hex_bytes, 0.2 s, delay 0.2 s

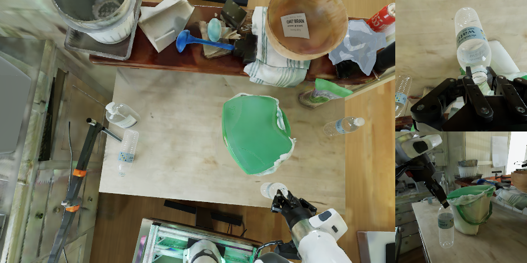R 285 768 -97, 1 90 44, -99 -5 12, 28. Camera 995, 0 99 14, 100 0 0

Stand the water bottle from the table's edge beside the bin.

7C177E88183A7FA855FF3
